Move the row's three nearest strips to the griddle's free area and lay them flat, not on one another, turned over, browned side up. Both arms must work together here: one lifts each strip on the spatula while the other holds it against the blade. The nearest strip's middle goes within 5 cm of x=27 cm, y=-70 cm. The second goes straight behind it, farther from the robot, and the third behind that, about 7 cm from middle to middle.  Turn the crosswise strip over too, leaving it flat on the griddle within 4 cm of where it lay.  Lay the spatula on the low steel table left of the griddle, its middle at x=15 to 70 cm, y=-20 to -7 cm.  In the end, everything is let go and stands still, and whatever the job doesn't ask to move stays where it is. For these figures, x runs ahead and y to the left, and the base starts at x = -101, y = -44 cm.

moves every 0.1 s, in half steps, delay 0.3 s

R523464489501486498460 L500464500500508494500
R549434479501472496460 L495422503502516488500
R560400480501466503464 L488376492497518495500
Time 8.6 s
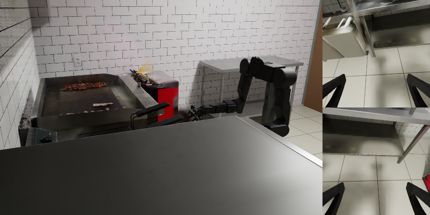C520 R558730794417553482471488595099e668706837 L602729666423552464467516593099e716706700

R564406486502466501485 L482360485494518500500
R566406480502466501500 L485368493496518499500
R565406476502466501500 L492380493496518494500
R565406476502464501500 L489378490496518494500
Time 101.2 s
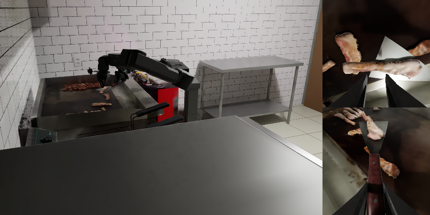C520 R420638754461554426410497544024e458609865 L405631711491600499509502600029e471570667

R520482485496488501490 L482492538
R521482481496488501490 L484492538
R523482479495488503490 L487490536
R526482475495486503490 L490494531
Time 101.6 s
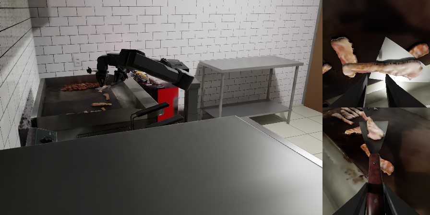C520 R418638757461554426411497545024e460609867 L403631714491600500509501600029e469570670

R529482470495486503490 L490498525
R527480469496488501490 L492498525
R529482470496486501490 L494494525
R529480468493486503490 L494488525
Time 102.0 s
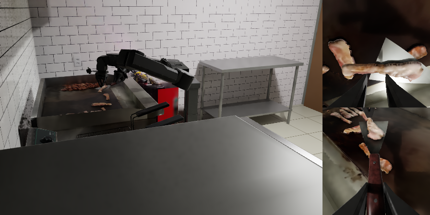C520 R417638759460554426411497545024e461609868 L402632716491600500509501600029e468571672

R524486475496490501490 L494488525
R519492478498492500490 L494488525
R517494482498492502490 L494488525
R512496490 L493490519
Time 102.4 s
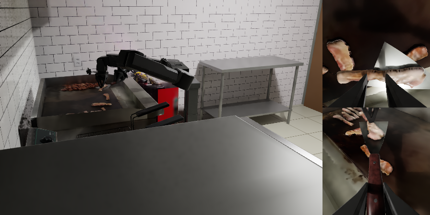C520 R418637758461553425410497544024e461609868 L402633716491600500509501600029e467572672

R505498497 L497494510
L497496504
hold
hold
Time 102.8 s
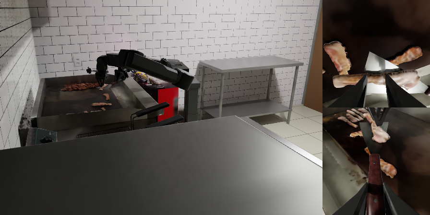C520 R420636756463552423409497541024e460609867 L401632719491600501510500599029e467571673

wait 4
L497478492495508507500
L494456485490516515500
L494452473484520524500
L499464467484522528500
L510486457482524524517
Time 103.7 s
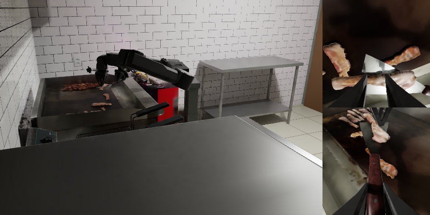C520 R420636756464552423409497541024e460609867 L401632720490599502513499599029e467571674

L513490453483524522517
L512490455482524524510
L514492456482524524500
L518498456483524522500
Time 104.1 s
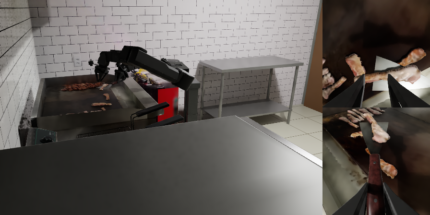C520 R420636756464552423409497541024e460609867 L398623716471595495527513595037e472566670

L519500454485524522500
L518504456485524522500
L521506454483524522500
L522510459483524522500
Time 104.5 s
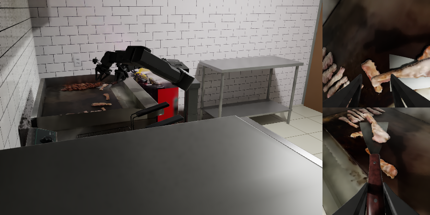C520 R420636756464552423409497541024e460609867 L398619709450586492540532586046e479564662

L524512461485524522500e535528438
L525516463485524522500e532538434
L525524469489524521500
L526530473485526518500
